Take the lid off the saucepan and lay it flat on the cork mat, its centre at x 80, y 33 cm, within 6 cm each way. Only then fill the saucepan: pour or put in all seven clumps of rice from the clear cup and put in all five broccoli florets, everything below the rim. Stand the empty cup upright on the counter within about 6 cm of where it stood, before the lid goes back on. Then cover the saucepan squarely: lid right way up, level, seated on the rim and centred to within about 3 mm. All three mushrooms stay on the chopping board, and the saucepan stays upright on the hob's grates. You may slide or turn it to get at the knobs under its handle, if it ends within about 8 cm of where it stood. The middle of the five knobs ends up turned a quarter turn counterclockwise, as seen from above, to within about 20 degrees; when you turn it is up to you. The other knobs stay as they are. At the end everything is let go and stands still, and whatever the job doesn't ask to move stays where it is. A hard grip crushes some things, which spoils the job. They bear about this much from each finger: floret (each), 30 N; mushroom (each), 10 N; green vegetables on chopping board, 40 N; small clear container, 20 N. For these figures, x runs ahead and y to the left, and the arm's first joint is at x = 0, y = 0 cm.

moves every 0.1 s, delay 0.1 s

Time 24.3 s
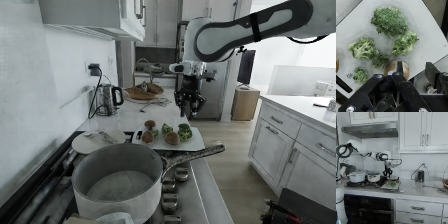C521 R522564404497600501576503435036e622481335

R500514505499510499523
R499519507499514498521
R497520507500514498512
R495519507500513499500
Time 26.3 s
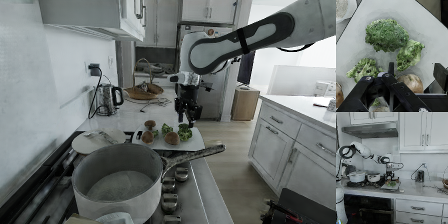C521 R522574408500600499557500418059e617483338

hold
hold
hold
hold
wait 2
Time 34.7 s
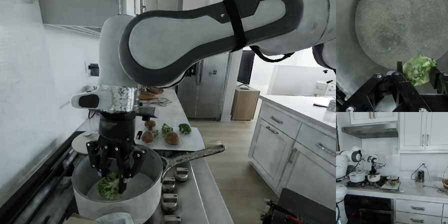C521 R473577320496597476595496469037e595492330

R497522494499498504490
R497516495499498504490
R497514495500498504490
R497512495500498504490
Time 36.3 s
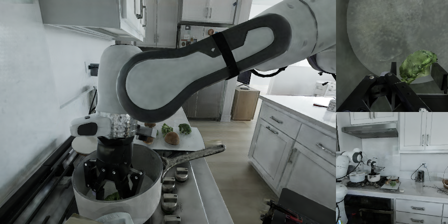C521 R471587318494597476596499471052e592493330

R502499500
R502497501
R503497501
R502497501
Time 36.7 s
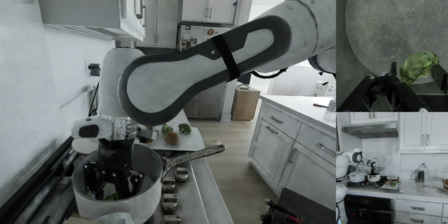C521 R472587317493597475596500471052e593493330

R502498501
hold
hold
hold
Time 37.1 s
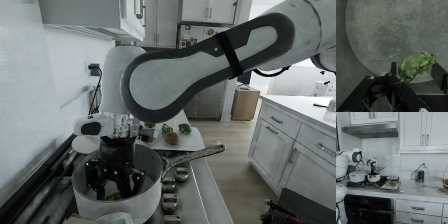C521 R472587318492597475596500471052e593492330

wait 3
R500477504506500498500
R501452508512500496500
R504431514518500494500
R507418519522501493500
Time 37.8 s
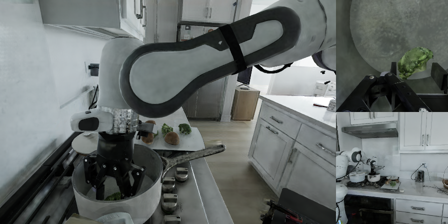C521 R472578318494598482596501473052e595491329

R511432528519506493534
R514451537514511494534
R516470544510514495532
R518487549507516495523
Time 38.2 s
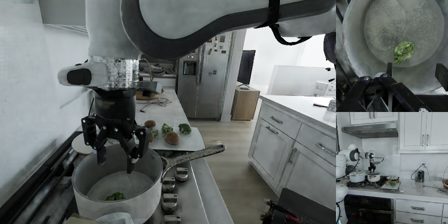C521 R476559325497600495595501469072e598489327

R521495551506516496515
R524500550504517496507
R528502550504517497500
R530502549503517497500
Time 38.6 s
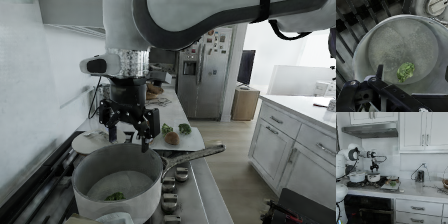C521 R481558339499600498590500456087e601488329

R530502547503517498500
R529502546503517499500
R528502545502517499500
R526503544502517500500
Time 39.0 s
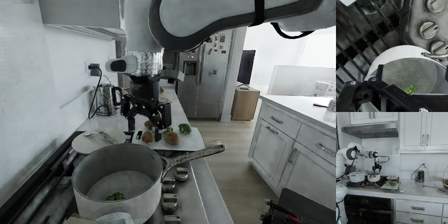C521 R489559353501600499583499444087e606485330

R525503544502517500500
R524503543502518500500
R524503542501518500500
R523503542501517501500
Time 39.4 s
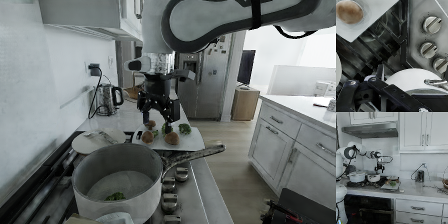C521 R496559367501600500573499432087e610484332

R523503543501517501500
R523503542501517501500
R523504542501517501500
R522505541501518501500
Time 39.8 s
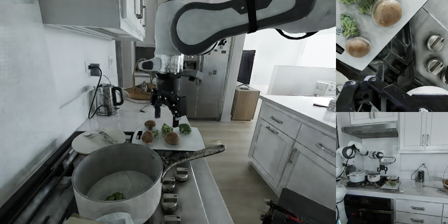C521 R503560380501600500563499422087e613483334

R521505541501518500500
R521507541501517500500
R520509541501515500500
R520511541501514501500
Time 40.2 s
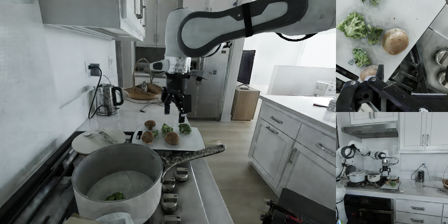C521 R510562393501600500551499414087e615483336

R520513541501511501500
R519515540501508500500
R519516540500505500500
R516517538
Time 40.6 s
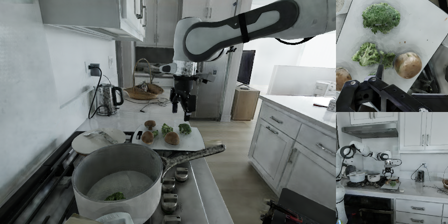C521 R518566405501600500544500410087e616483338

R513518536
R510517531
R506515526
R504513522
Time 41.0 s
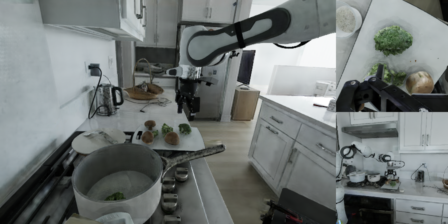C521 R523570414500600500543499410087e615483340

R502510518
R501509516
R500508514
R500508513
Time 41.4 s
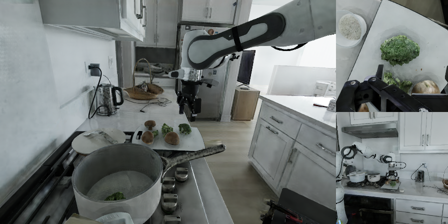C521 R525572418500600500543499410087e615484341

R500508513
R500508514
R500508513
R498507510
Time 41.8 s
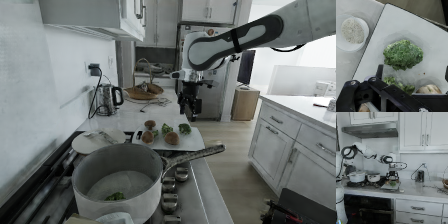C521 R526573420500600500543499410087e615484342

R497505508
R496504506
R496504506
R496503506
R497503506
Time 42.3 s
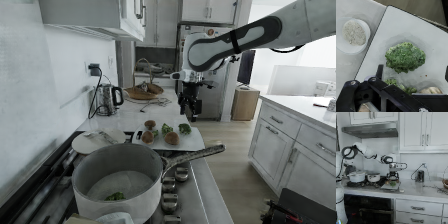C521 R526574421500600500543500410087e614484342

R497502504
R497500503
R497499502
R498498501
